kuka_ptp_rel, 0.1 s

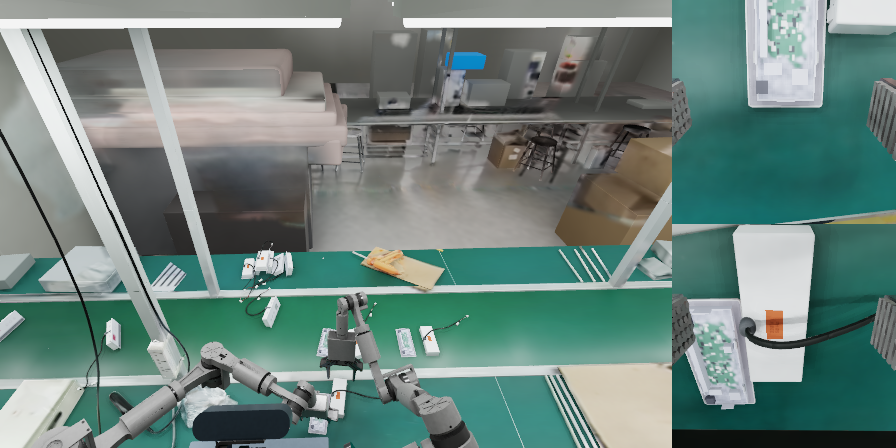R joints -48 99 96 -91 16 137 34, 407 -179 78, -18 1 -98, -14 -99 1, 81. L joints -3 115 -16 -82 -69 93 -112, 270 -90 76, 23 -4 -97, -12 -99 1, 81. Camera -276 -141 1229, 82 -2 -57, -3 -100 0

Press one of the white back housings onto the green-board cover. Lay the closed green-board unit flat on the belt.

R: PTP_REL {A1 0.02, A2 -0.08, A3 -0.10, A4 0.06, A5 0.19, A6 -0.04, A7 0.14}
L: PTP_REL {A1 -1.63, A2 -0.07, A3 0.91, A4 0.40, A5 -1.11, A6 -1.24, A7 -0.07}
